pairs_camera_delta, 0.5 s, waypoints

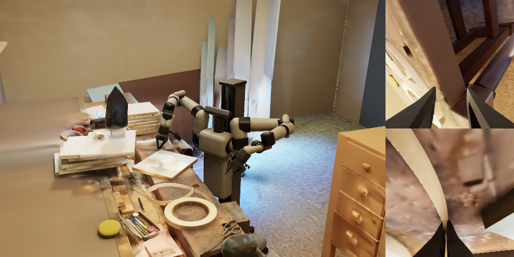R -191 106 2143, -26 91 32, 4 34 -94, 1. L 172 218 1768, -60 80 1, 79 59 16, 34. Base. Camera 913, 0 -94 -34

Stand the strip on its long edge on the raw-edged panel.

R: position x=+6 y=-41 z=-33 rotation rx=-0.6 ry=-6.1 rz=-1.7 grip=-1 | L: grip=+1 | base forward=+0 left=+0 turn_left=+0.0
